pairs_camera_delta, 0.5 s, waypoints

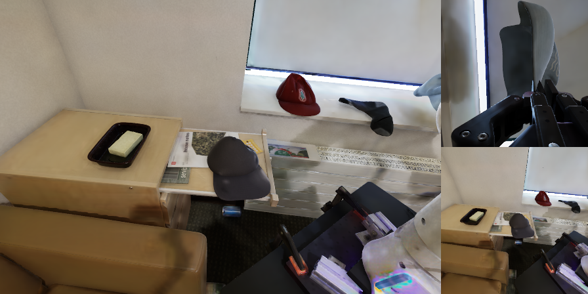R 921 -114 764, -1 -74 67, 7 -67 -74, 10. Camera 525, 6 -76 -65

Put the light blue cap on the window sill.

position x=+79 y=+18 z=+33 rotation rx=-1.7 ry=+7.3 rz=+6.2 grip=-10
